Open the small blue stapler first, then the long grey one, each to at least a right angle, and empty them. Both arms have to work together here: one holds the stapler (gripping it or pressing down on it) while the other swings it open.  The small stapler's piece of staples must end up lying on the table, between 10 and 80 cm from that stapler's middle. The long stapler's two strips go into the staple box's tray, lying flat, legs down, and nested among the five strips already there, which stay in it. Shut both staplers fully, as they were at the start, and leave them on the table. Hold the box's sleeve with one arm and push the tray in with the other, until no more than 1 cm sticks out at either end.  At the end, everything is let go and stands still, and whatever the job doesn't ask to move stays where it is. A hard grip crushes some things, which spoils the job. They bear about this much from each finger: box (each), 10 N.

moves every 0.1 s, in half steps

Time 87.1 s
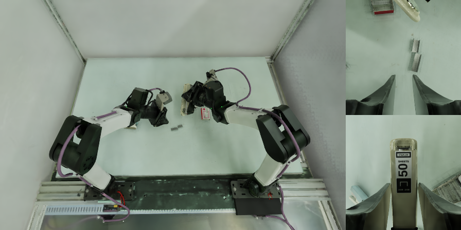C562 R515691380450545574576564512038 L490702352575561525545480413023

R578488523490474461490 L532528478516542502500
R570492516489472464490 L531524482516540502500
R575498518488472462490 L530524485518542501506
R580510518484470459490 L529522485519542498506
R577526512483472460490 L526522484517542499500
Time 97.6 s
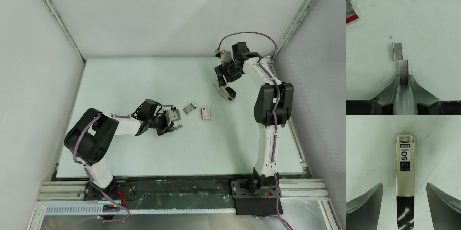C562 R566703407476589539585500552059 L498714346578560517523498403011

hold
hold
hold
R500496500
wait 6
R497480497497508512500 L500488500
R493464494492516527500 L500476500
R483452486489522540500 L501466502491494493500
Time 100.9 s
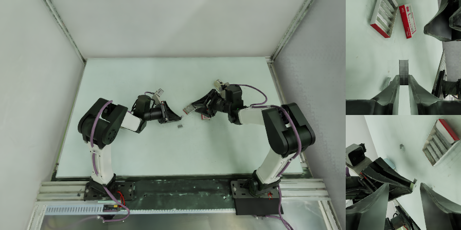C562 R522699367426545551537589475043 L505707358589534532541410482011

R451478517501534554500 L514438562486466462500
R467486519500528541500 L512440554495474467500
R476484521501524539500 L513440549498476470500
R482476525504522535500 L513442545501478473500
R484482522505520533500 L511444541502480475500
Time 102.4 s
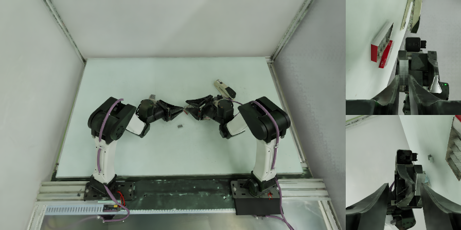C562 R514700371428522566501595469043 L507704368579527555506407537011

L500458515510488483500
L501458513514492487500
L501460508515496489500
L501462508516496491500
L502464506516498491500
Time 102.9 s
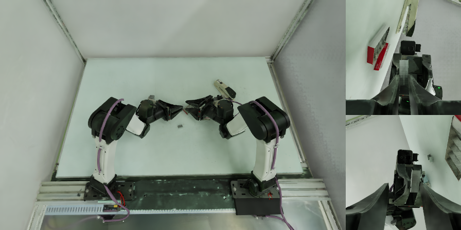C562 R514700371428522565501595469043 L507703369578525558501408539011

L502466506517498493500
L503470503513500494500
L503478503511500495500
L501486502506500498500
L500492500
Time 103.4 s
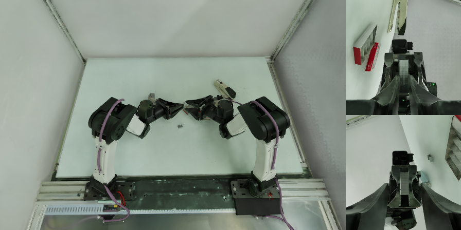C562 R514700371428522565501595469043 L507699370578519559498406533011

hold
hold
hold
R494502507498500501490
R488504514498500501490
R483506521500500500483
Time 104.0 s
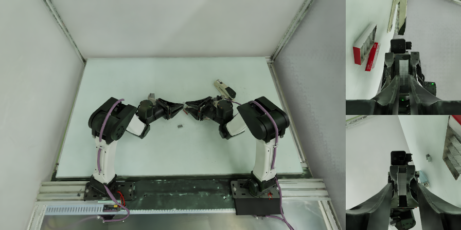C562 R513701370428523565502595468033 L507699369578519559498406533011

R478502529503500501490
R483490531504502500493
R488484527
R492484521
R491482519
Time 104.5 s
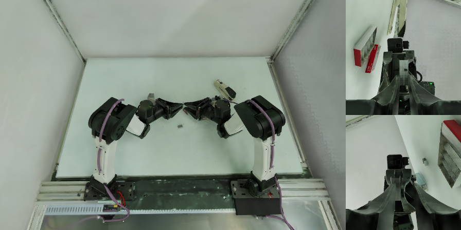C562 R512703372428524565502594467025 L507699370577519561498406533011

R492482517
R492482517
R492480517503500503484 L503498497
R493482514506500504484 L505498496
R495484509503500503489 L506498493
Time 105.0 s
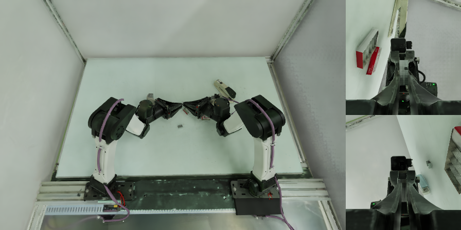C562 R511702374428523565502595468008 L506700371576520562498406533011

R498494501 L508494492502506499500
R498494501 L508496492502506499500
R498494501 L508496492502506499500
R498494501 L508494492502506499521
R498494501 L508496492502506499521
L505496496502502499517
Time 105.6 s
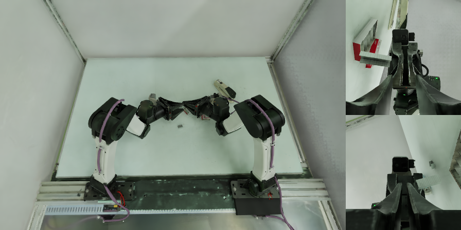C562 R510701374428522565501595469007 L509699368580519556499406534031

R506502498 L492500512503494501500
R507504497 L485500522503488501500
R507504497 L485500522503488501500
R507504497 L488500518501490502500
R507504495 L468496496500492500500
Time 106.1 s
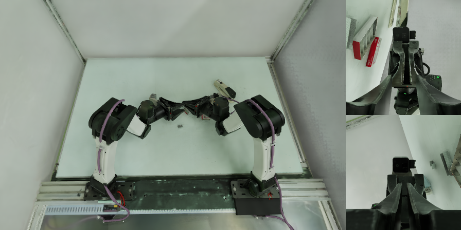C562 R510701374428522565501595469007 L509699368580519557499406533032

R504504494 L446490475500494500500
R504504494 L443490468
R504504494 L457486477514506507500
R502504495 L480486485529518516500
R505500496508492488500 L493494479536528524500
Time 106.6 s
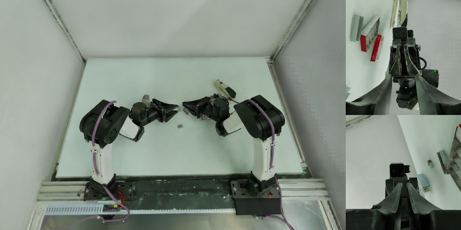C562 R510701374428523565501595468007 L501697365579520559503404528032

R507494497514486477500 L494502476539530529500
R508494499519480463500 L498508475539532531500
R507492501525476457500 L500514474538534533500
R504496505525472452500 L502516475538534533500
R501500508527470451500 L503516477538534533500
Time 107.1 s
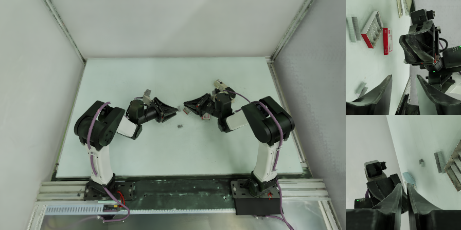C562 R512700373427531561522595478007 L500697361584521550524403502032

R504502509524470450500 L506514478540534533500
R506502508524470450500 L506518478538534533500
R506502508524470450500 L506520478538534533500
R507500510526470449500 L507522475538534533500
R508500509526470449500 L510522474538534533500
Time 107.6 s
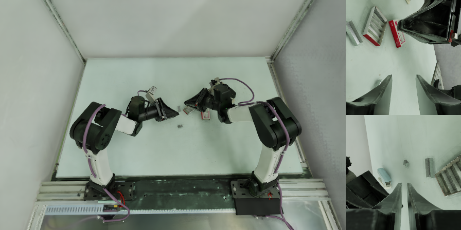C562 R513701375429543555549587496007 L500699359587527541540412473032

R510500509524470450500 L514524472538534533500
R509500511524470450500 L514524472538534533500
R509500511526470449500 L518524471538536533500
R509502511525470448500 L517524469537536534500
R509502511525470448500 L518524471537536534500
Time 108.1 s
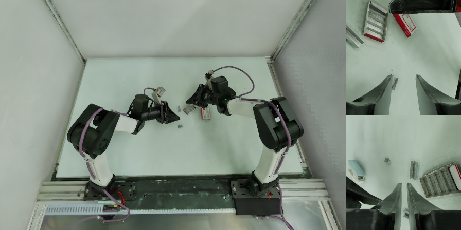C562 R516702377433555550570570516007 L502702356587535534549432446032

R507502512525472448500 L516524471537536534500
R504502509526470449500 L515526474537534534500
R504508509526470449500 L512528477537532534500
R506512508525470448500 L509530481537530534500
R506516513525472448500 L508528483537530534500
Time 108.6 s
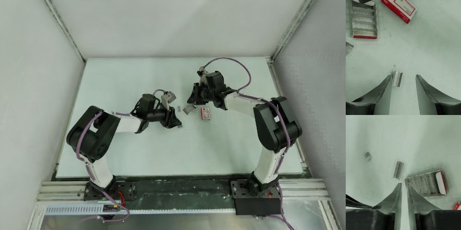C562 R517702379442565549582545536007 L505705352585545527547457423032

R505520511525472448500 L507528486537530534500
R505528511523472448500 L506524489537528534500
R507534510520474450500 L505522491535526531500
R507536510515480459500 L503518492526522526500
R504536509512482462500 L500516496523520523500
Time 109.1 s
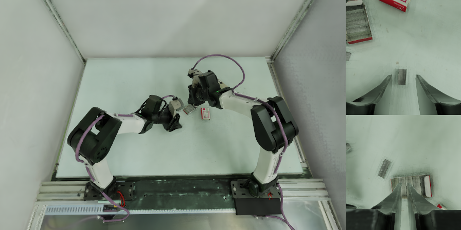C562 R518704379452571551583519552007 L506708351581554525539483409032

R504534509511482465500 L500514496522518521500
R500532511514482466500 L502514495522518521500
R498528510511484471500 L503510492517516519500
R498522510506490480500 L504506494510510513500
R497516508503492486500 L503502497503506507500
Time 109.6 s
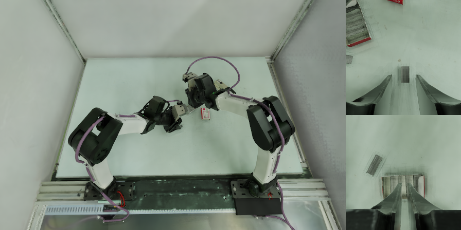C562 R519707380458574553581504559007 L506710350577559525532499405032

R498514510500496491500 L503500497
R495512509500496491500 L505500496
R494512507499496494500 L505500496
R493512505499496494500 L505500496
R496508500 L504502494
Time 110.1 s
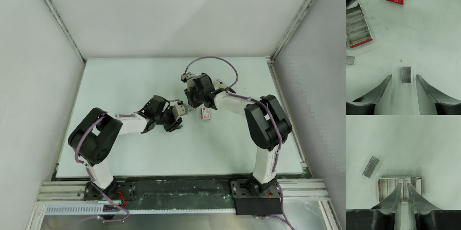C562 R519708381460575552580500560007 L506710351576560525531499405032

L502504495
L502502495
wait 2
L502508499
L501514497
L503520497
L503522497
L501528497
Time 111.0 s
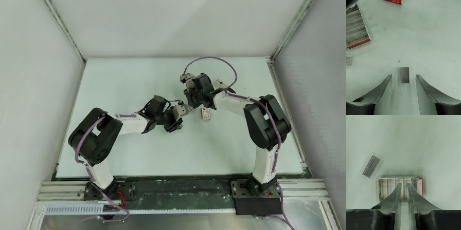C562 R519709381460576552579500561007 L506710350576560524531499405032

L499534498
L498536496
L498532494
L498526494
L497524493
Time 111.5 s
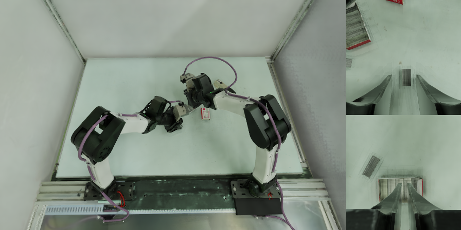C562 R519709381460576552579500561007 L507711351577559524530500405032

L494524492
L494524492
L494526492
L494524492496500500477
L497516493496500500477
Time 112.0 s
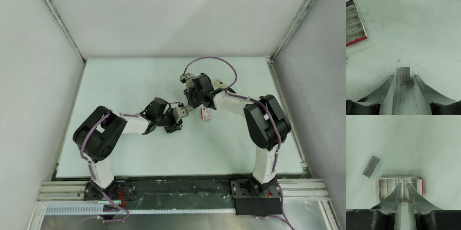C562 R519709381460576552579500561007 L506714350577560524530499405019

L498504496497500499483
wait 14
R498492501493508514500 L499490498
R497488499485514526500 L499478498
R496482495480520539500 L498468501490492491500
R494478492476522545500 L494458502480484485500
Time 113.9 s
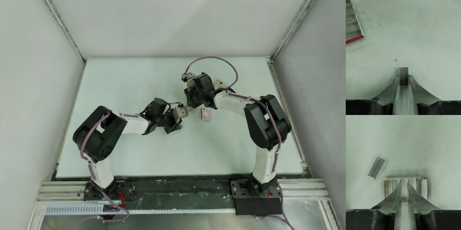C562 R518708380457575550582510557007 L506714349577560522531495405011

R495474489476524550500 L495452509472478475500
R493474479474524551500 L492446517468472470500
R489474470472524551500 L491448524466470467500
R488472466473524553500 L494446527467468464500
R486468467473524553510 L497442529470468461500
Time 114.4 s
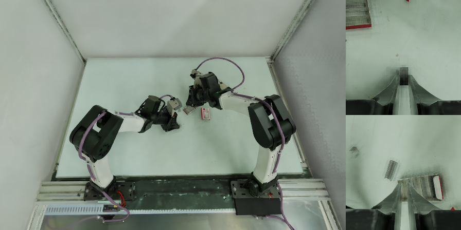C562 R516706378445569547583538541009 L504711350581555522545468416011

R486468467474524555510 L498442531472468460500
R484468468474524555514 L495444535472468460500
R485468470474524555507 L494446537472468460500
R483468470474524555511 L491448539470468461500
R484466472475524554507 L491454539470468461500
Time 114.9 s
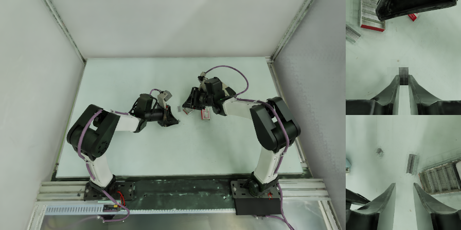C562 R512705373434559547573565521026 L502706353585544528551442436011

R482466473475524554511 L488462538468470462500
R483466475475524554507 L488466538466470462500
R480464478475524554511 L486466539467468464500
R478466479477524553507 L485464541469468463500
R476468480477524553505 L484464539471468463500
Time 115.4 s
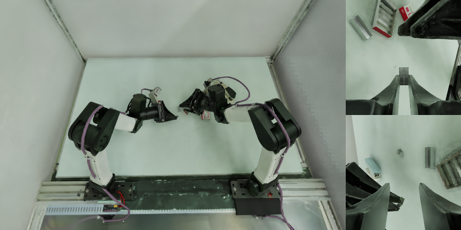C562 R509702370428547551554584499041 L499703358587535535547420464011

R477472482477524553500 L483466542471466463500
R472480481475522554500 L484466539469466463500
R474490485473522553500 L485464541472466464500
R476504491469522550500 L483464542472464464500
R481506495470524548500 L480468545472462466500
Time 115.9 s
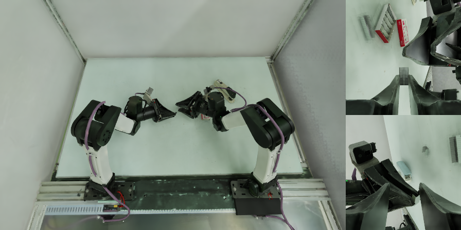C562 R503699368422532555526595482041 L497702360586528542534406493011

R488502497479520537500 L483472540483468475500
R493500499482518534500 L484474539486472478500
R496502502483518531500 L485474537489472479500
R495506504480518530500 L483476536486472478500
R498514501484514522500 L484480533491476484500
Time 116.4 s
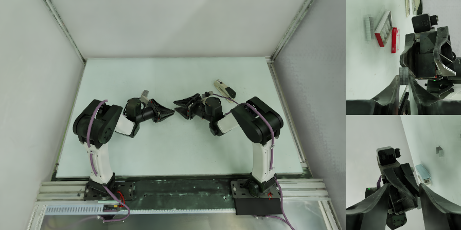C562 R499698369423522559506596472041 L496701362584525549522403512011

R503512497488510514500 L484480533488472481500
R507506495493506509500 L483478536483466477500
R505508491495504504500 L484480533477462471500
R504512489494504502500 L486480532471460469500
R506516489 L489478531483468477500
